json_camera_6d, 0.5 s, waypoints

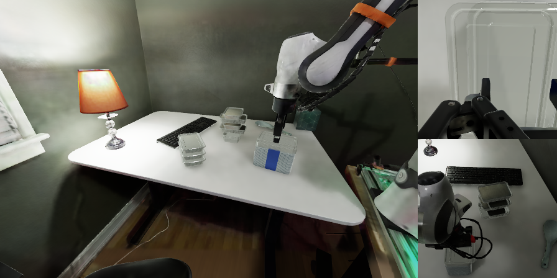R 277 -8 640, 6 84 54, -47 50 -73, 60. Camera 414, 0 -89 -45
{"arm": {"position": [0.277, -0.008, 0.640], "rotation": [0.881, 0.205, -0.427, -0.469, 0.499, -0.728], "gripper": 0.060}}

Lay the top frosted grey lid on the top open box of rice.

{"arm": {"position": [0.283, -0.075, 0.613], "rotation": [0.881, 0.206, -0.425, -0.459, 0.158, -0.874], "gripper": 0.060}}
